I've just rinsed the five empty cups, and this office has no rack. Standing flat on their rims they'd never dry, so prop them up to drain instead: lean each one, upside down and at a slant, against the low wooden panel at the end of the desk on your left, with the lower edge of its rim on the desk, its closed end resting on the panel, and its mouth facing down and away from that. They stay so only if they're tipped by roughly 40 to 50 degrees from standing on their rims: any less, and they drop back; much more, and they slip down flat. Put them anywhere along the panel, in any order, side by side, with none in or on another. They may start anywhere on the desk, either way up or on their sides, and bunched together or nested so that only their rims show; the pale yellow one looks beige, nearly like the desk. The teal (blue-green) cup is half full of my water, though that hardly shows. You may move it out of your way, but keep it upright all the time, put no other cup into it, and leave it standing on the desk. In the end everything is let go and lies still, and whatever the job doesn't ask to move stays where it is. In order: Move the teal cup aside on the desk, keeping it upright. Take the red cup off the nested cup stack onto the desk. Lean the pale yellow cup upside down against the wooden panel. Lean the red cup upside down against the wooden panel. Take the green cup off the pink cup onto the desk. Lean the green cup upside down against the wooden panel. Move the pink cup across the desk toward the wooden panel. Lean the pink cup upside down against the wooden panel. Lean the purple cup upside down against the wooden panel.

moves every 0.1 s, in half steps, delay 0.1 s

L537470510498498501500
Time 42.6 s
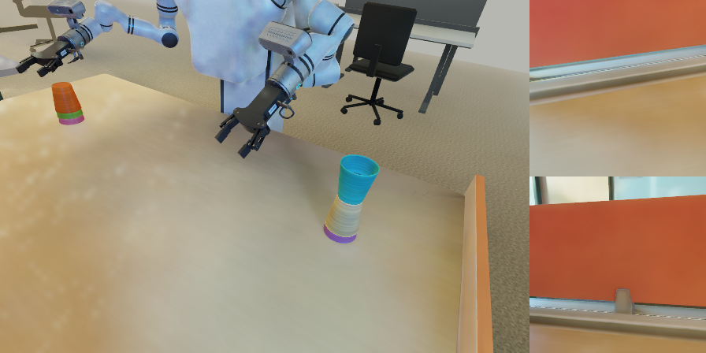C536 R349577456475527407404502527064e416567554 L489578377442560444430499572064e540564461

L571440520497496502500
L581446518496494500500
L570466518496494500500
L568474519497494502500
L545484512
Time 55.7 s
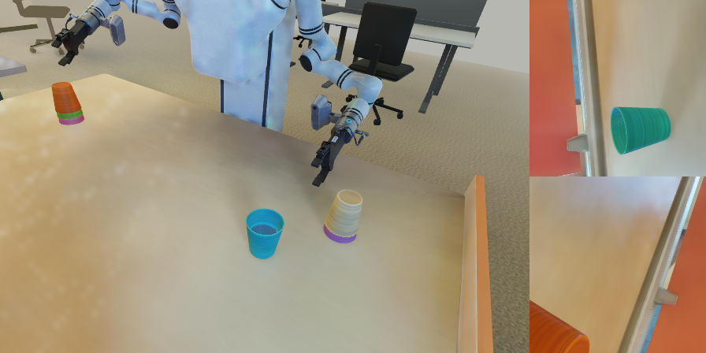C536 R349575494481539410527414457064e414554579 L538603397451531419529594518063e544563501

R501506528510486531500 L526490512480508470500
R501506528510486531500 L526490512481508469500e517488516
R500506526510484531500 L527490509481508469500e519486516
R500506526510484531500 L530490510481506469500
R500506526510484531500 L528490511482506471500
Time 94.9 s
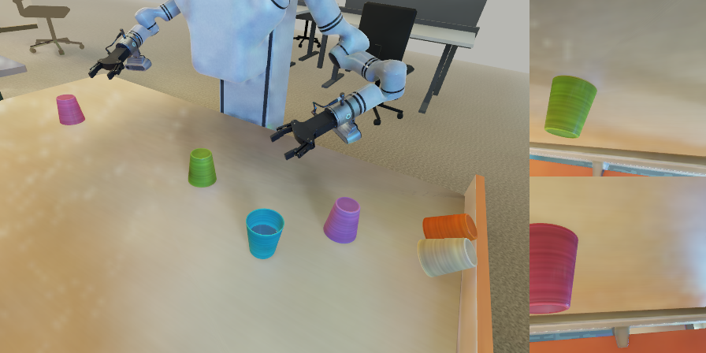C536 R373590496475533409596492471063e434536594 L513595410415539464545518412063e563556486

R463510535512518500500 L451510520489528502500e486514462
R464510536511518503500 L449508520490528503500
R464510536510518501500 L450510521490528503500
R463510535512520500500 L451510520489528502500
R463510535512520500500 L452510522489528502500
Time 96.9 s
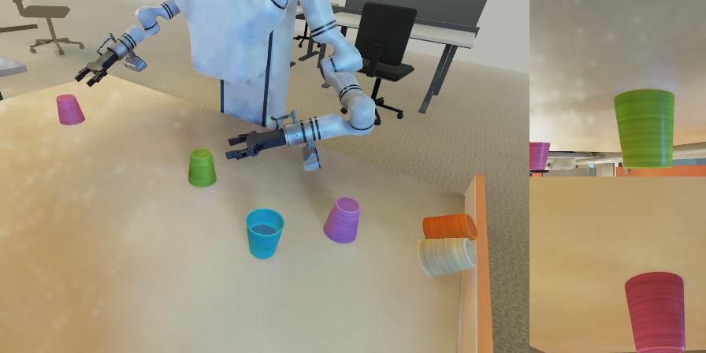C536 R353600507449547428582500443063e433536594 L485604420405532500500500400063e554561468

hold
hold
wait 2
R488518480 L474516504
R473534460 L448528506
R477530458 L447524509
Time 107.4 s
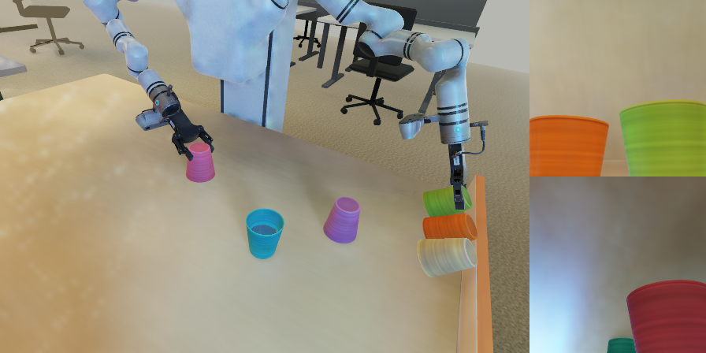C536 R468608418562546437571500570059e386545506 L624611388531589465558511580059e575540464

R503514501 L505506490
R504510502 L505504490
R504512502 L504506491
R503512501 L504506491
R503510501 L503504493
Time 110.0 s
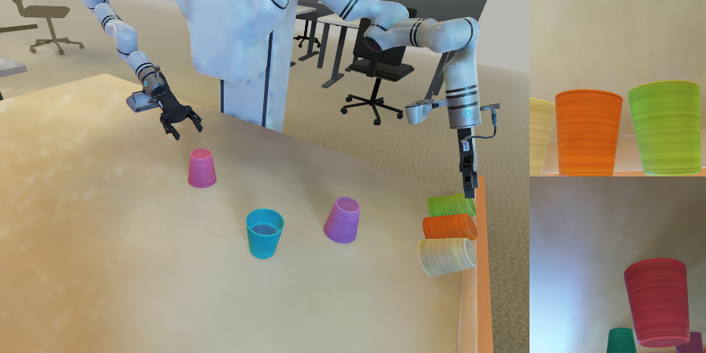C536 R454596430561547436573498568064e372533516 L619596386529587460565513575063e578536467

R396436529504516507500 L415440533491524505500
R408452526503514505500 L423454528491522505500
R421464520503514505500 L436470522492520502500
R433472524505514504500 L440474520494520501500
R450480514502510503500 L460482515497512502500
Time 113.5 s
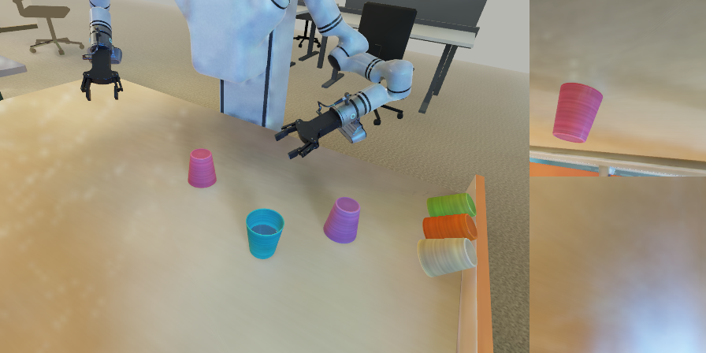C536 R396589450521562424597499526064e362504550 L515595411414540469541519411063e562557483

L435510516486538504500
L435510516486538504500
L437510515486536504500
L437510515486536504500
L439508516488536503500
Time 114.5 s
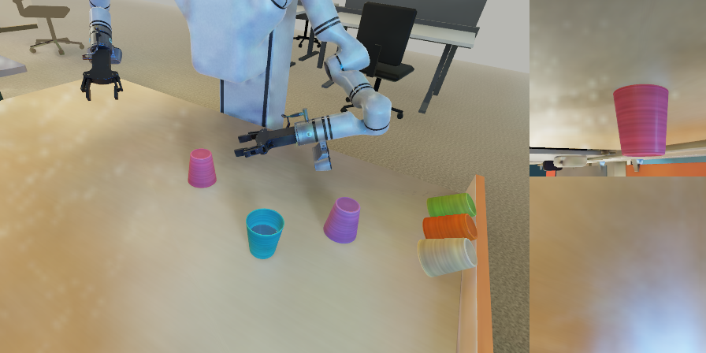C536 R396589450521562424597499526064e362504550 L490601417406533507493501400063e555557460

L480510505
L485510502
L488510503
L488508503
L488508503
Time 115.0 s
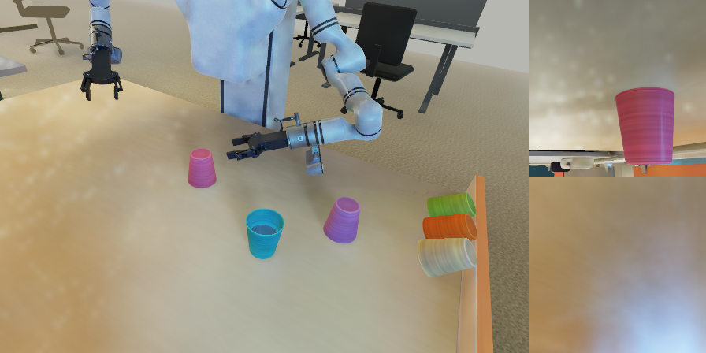C536 R396589450521562424597499526064e362504550 L486603418406532509491500400063e553558458

L488508503
L490506503
L494504501
hold
hold
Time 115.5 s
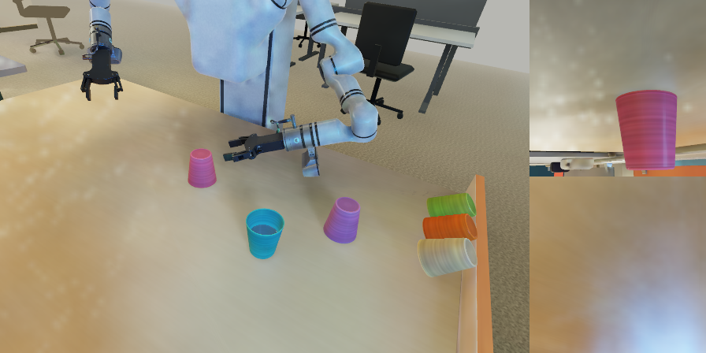C536 R396589450521562424597499526064e362504550 L485604418406532509491500400063e551559459

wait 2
L473514505
L447528509
L448524511
L450520507
L445520506
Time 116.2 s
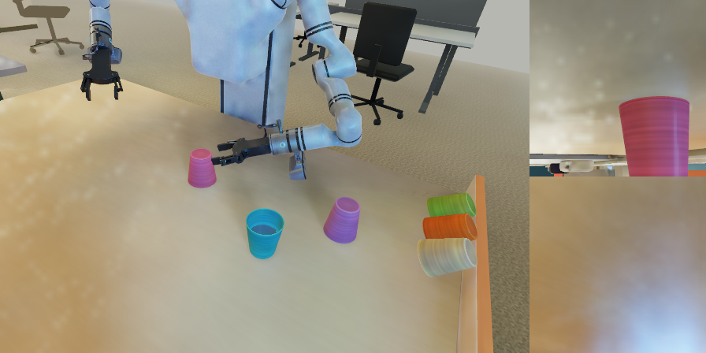C536 R396589450521562424597499526064e362504550 L475610419406533509491501400063e547562460

L443518507
L452516506
L467510504
L480504503
L491502501500500500488
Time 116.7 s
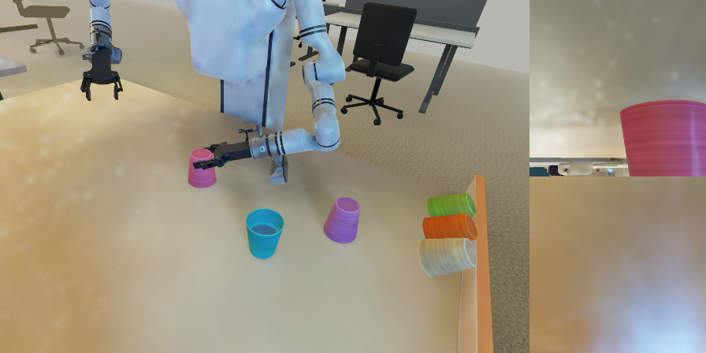C536 R396589450521562424597499526064e362504550 L465613420406532509491500400063e542564460

L497500499500500500488
L500500500500500500491
L500500500500500500492
L500500500500500500492
L518484498
L533470496
L559456492
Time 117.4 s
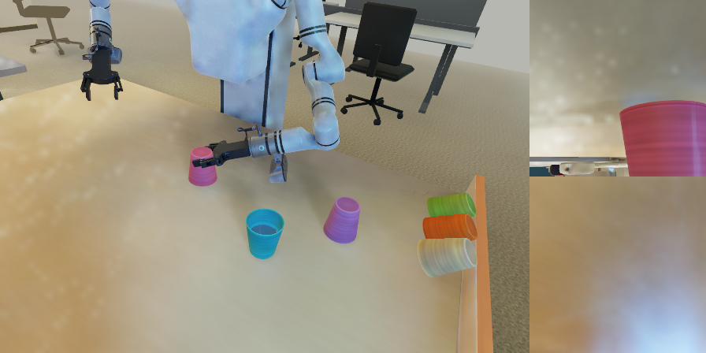C536 R396589450521562424597499526064e362504550 L467610421406532510490501400060e543563461

L572444491
L566430493
L551418495
L528450497
L513488499
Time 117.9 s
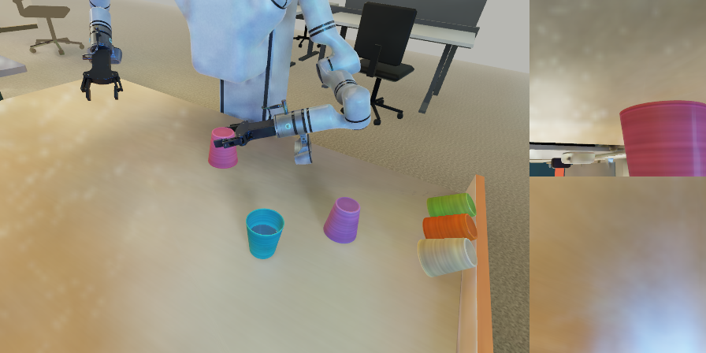C536 R396589450521562424597499526064e362504550 L479595419406532509491501400060e552561463

L503500501
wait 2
L541472498504488500490
L581444495510476497490
L602436494510472497490
L598436496510472497490
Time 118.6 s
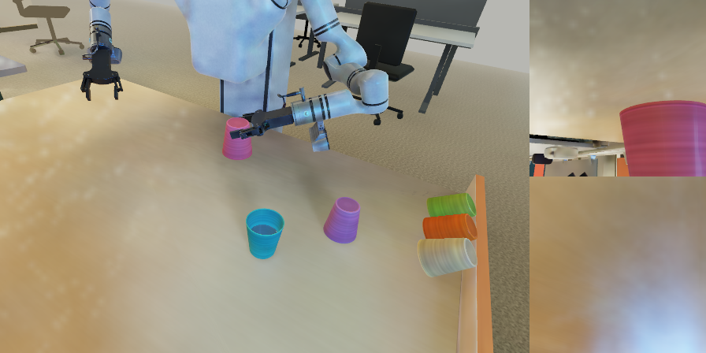C536 R396589450521562424597499526064e362504550 L490587418406533500502505400060e558559469

L585452497510474497490
L573466497508476498490
L569472498510478497490
L541484498505486497490
L544492499506482499490
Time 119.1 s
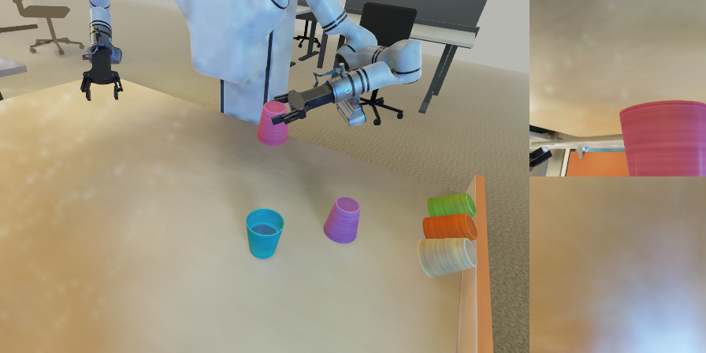C536 R396589450521562424597499526064e362504550 L511576417409537482524514404060e567553480

L561494496511472498490
L553498498508478498490
L550506498508476498490e497498530
L562512495512468497490
L542512500511478498490
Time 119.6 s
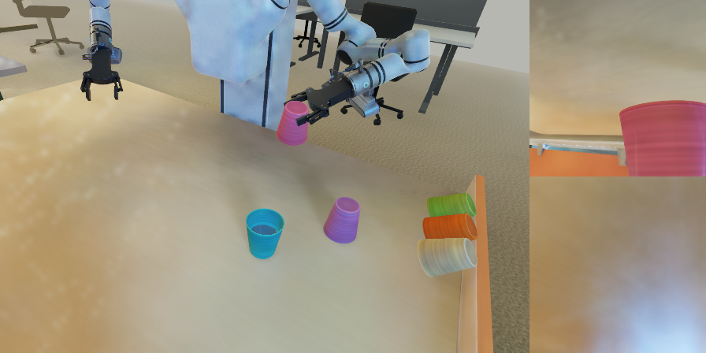C536 R396589450521562424597499526064e362504550 L525577416416541465546522414060e568551488

L544510499508478498490
L560514494512468497490
L544512499510478497490
L542510500508480498490
L561514496511470498490
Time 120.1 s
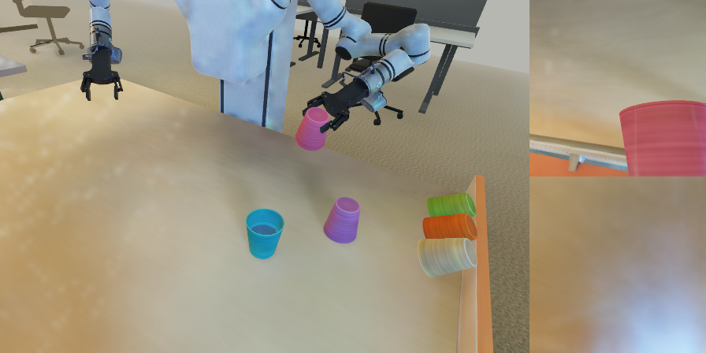C536 R396589450521562424597499526064e362504550 L536579416425546453562527427060e567550496

L544512499508478498490
L543510497510478497490
L560514494512468497490
L544512499508478498490
L542510500508478498490
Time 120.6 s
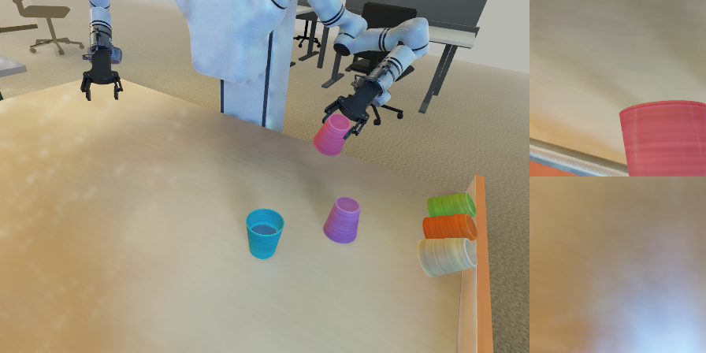C536 R396589450521562424597499526064e362504550 L549583415437552442577531445060e566549501

L561514496512468497490
L547512500508478498490
L544510499508480498490
L561514496512470497490
L546510498507478496490e491506505
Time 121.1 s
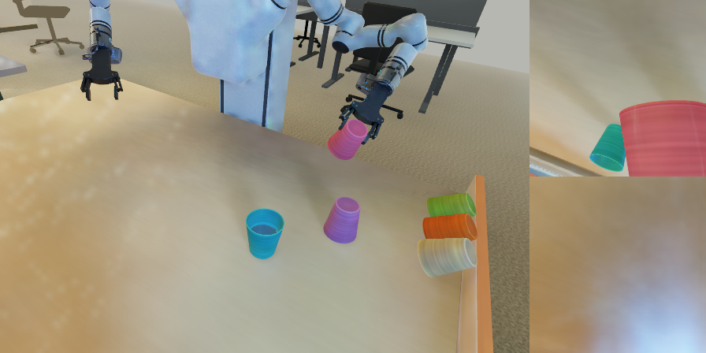C536 R396589450521562424597499526064e362504550 L563586414454560434589535470060e565548505

L544510499507478496490e490506503
L557514498512470497490
L544508499508480498490
L547510500508480498490
L563514496512468497490
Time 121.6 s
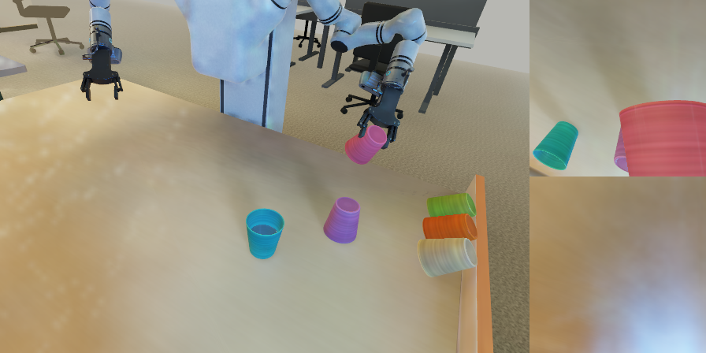C536 R396589450521562424597499526064e362504550 L574589414469566431593535491060e565548507

L546510498509478495490
L544508499509480495490
L560514499512470497490
L546508498507480496490
L543510497509480495490
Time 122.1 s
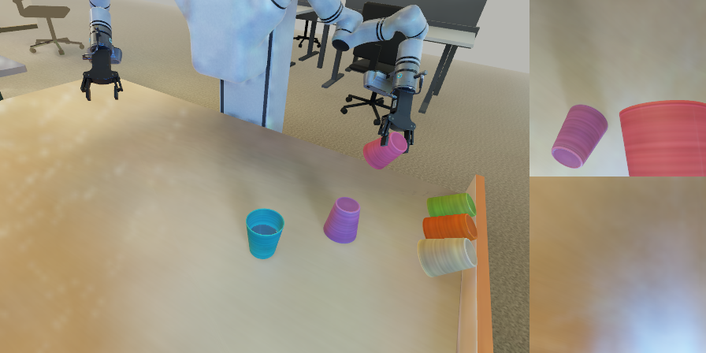C536 R396589450521562424597499526064e362504550 L587592413486572433594532515060e566547507

L559514497512470497490
L542508496507482496490
L542508496507482496490
L559514497512470497490
L571514494516466495490
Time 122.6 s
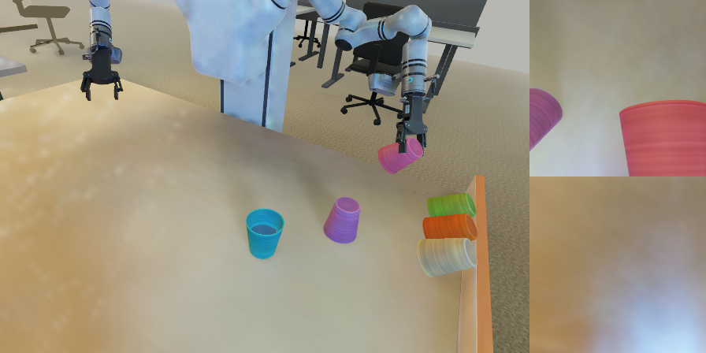C536 R396589450521562424597499526064e362504550 L601596413504579439587527542059e568545503

L571514494515466493490
L571514494515466493490
L569514493514466496490
L569512493514468496490
L569512493515468493490
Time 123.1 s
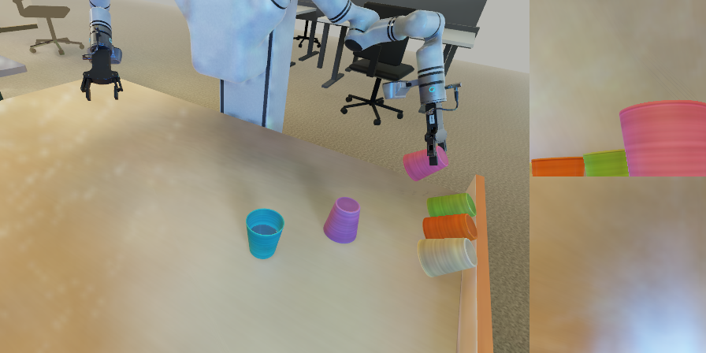C536 R396589450521562424597499526064e362504550 L618600413523586454570518569059e573544494

L559524481511476495490
L544530468505488497490
L532526471502492499490
L524520474
L518518475
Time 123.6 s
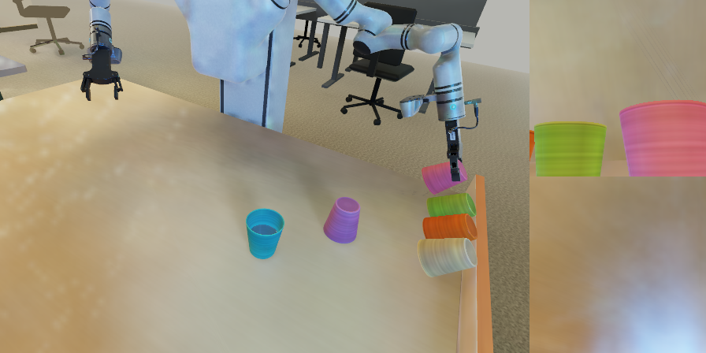C536 R396589450521562424597499526064e362504550 L632607409532588465558511581059e576542481

L513516478
L509514480
L508510483
L506508487
L504506488
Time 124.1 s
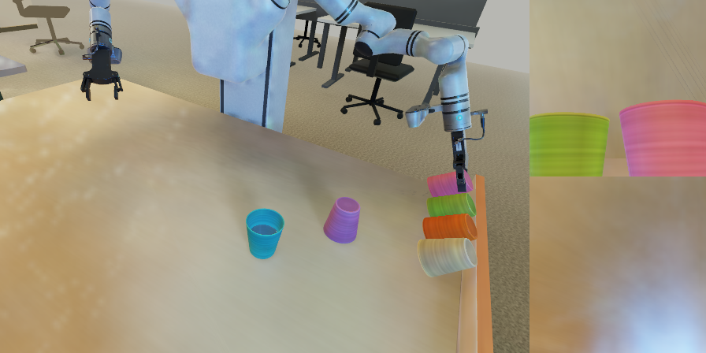C536 R396589450521562424597499526064e362504550 L634611405532588465558511581059e576542476

L505506490
L506506487
L504508488
L502504492
L501500495
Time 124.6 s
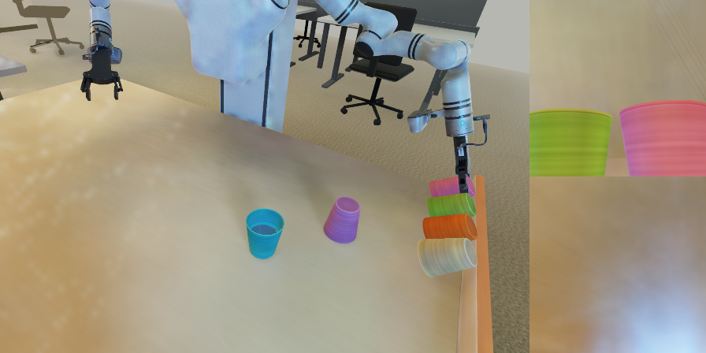C536 R396589450521562424597499526064e362504550 L635613403532588465558511581059e576542473

hold
hold
hold
hold
L500500500500502500514
L500500500500502500505
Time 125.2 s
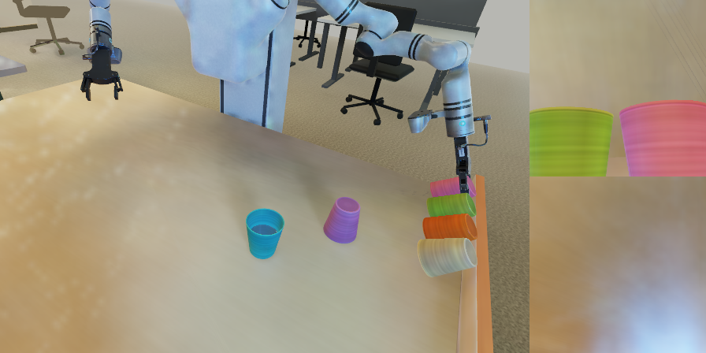C536 R396589450521562424597499526064e362504550 L635613403532588465559511580060e576541473

hold
hold
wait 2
L502490499
L504480500
L505458504
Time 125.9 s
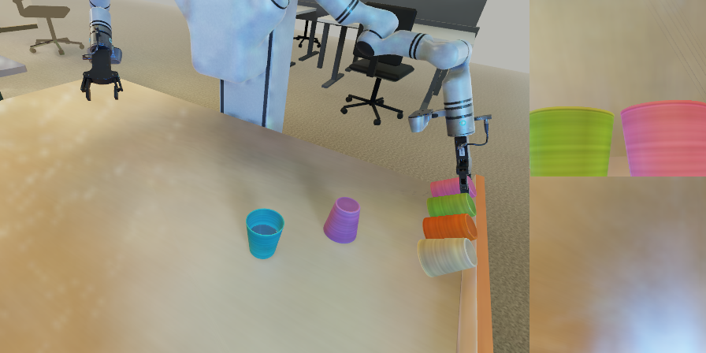C536 R396589450521562424597499526064e362504550 L635612403531588465559511580063e577541473

L502442508
L475430506496510498500
L448428503491518496500
L429442503487526498500
L421454506486530497500
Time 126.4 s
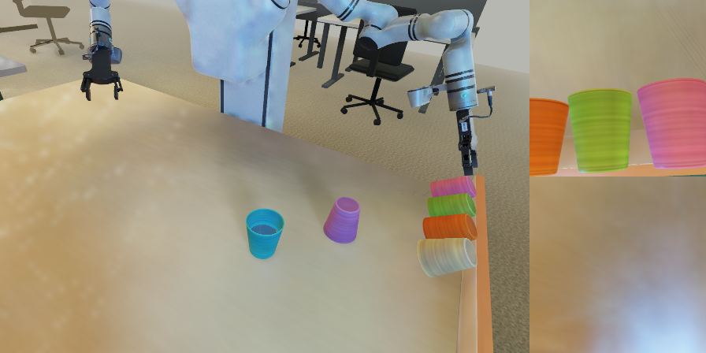C536 R396589450521562424597499526064e362504550 L626594402528585455569515571063e578540482

L427470503485532495500
L434486503485532495500
L444500501485530495500
L448508499484532496500
L451512500482530494500
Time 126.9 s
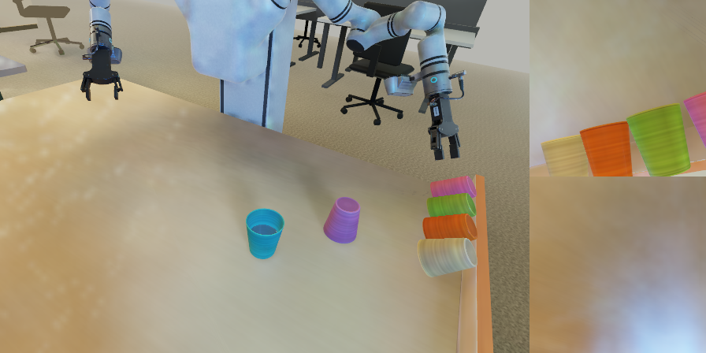C536 R396589450521562424597499526064e362504550 L610590401515576437589518543063e572545495

L452512501482528494500
L448512499484530496500
L448512499484530496500
L450512498484530496500
L448512499484530496500
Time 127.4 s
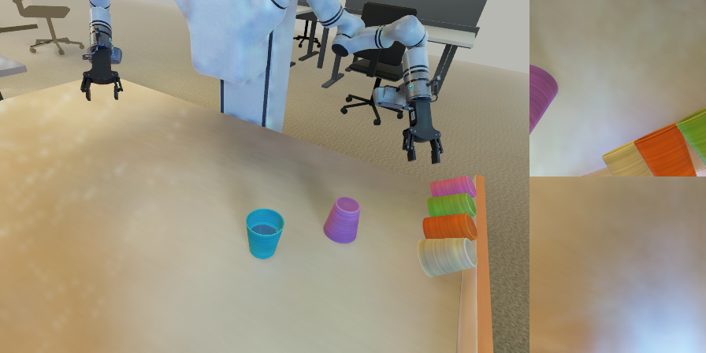C536 R396589450521562424597499526064e362504550 L597592400501565424598515515063e565550502

L447510497484530496500
L444510497485532498500
L441510496485532498500
L440508494483532499500
L439510495483532499500
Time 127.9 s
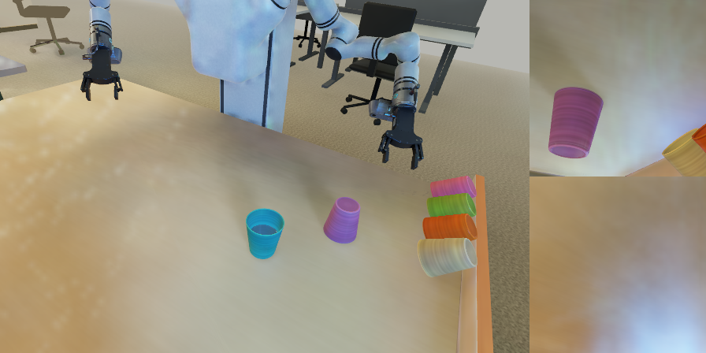C536 R396589450521562424597499526064e362504550 L582595399478553418597509479063e561553501

L438508494483532499500
L435508493481532500500
L440506494481530500500
L462502495488518500500
L474508488494510501500
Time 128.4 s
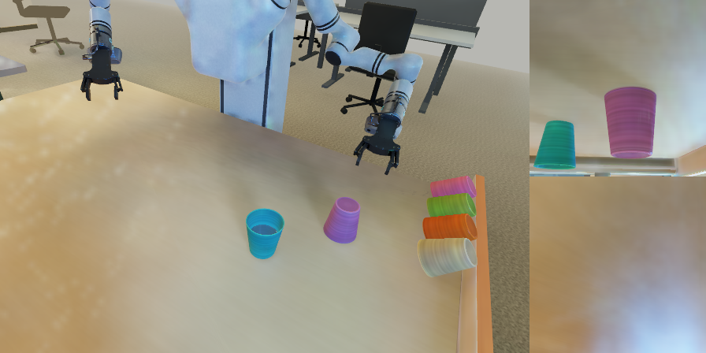C536 R396589450521562424597499526064e362504550 L568597398458542419589502455063e561556495

L476514487495510499500
L476512487496508500500
L481508488496506500500
L487508489
L489510490
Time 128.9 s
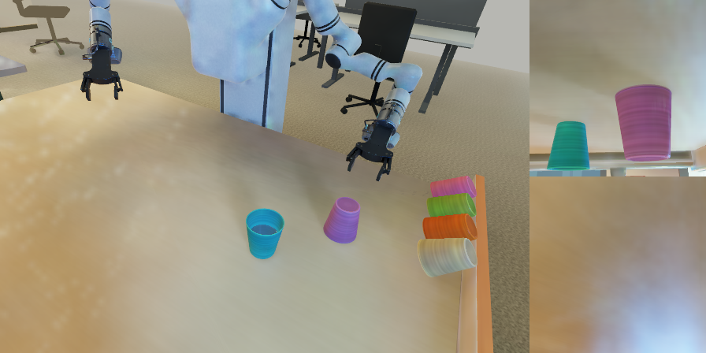C536 R396589450521562424597499526064e362504550 L564600396454539420587500450063e561557492

L492510491
L493510493
L493510493
L493510493
L494508494
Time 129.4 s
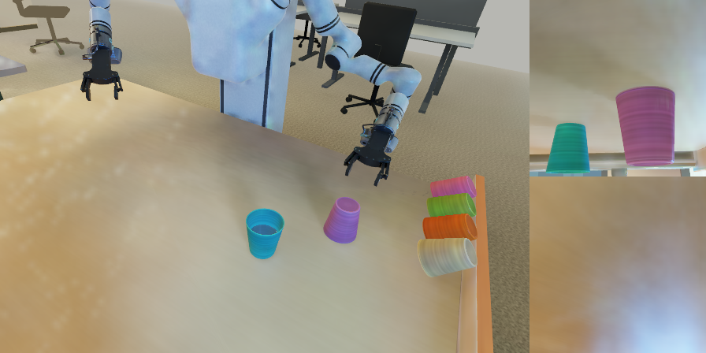C536 R396589450521562424597499526064e362504550 L563602393454539420587500450063e560557490

L496506498
L497504499
hold
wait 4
L485516479
L473532456
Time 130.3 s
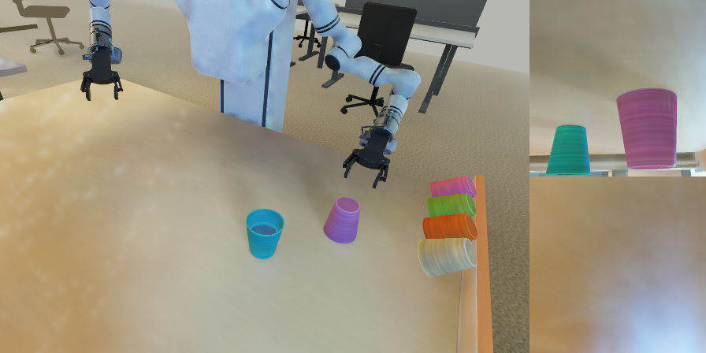C536 R396589450521562424597499526064e362504550 L562603392454539420587499450063e560558488

L470528458
L472524458
L474528453
L469524453
L474516457
